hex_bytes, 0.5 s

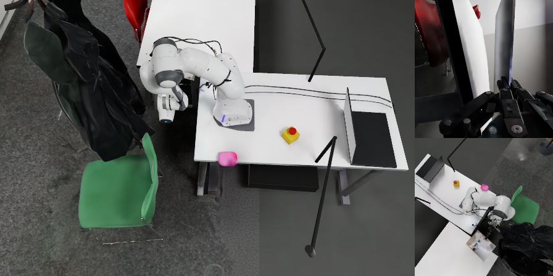R -222 1544 1234, 4 1 100, 18 -98 0, 4. Camera 1611, 0 89 46, 100 0 0

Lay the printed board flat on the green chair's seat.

7189C65C17DC798A2DFFC
